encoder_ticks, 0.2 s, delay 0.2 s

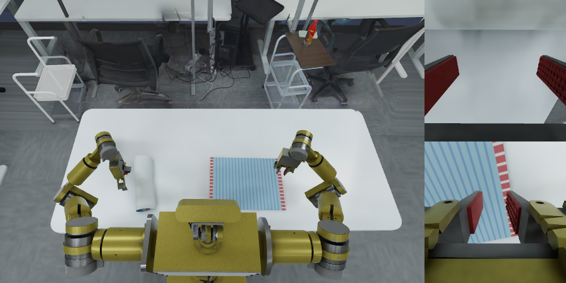R joints -49 68 -131 121 56 -129 -100, 395 -369 134, 0 0 -100, -24 -97 0, 29. L joints -122 -58 126 -120 -61 125 20, 344 427 84, -17 -1 -99, -97 -19 17, 83. Camera -111 -1 1320, 49 -1 -87, 1 -100 2
1487,2822,560,3425,2681,580,912,29,662,1388,3483,682,1350,3466,2276,83

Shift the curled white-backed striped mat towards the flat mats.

1487,2822,560,3425,2681,580,912,32,693,1391,3496,688,1387,3435,2291,83
